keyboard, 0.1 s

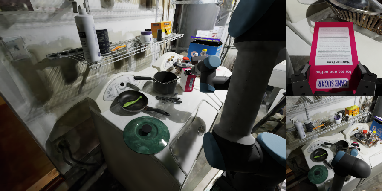R 356 396 857, -3 61 79, 100 -5 7, 56. Camera 537, 1 57 82, 100 -1 0

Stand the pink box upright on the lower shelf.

> r24 w2 x40
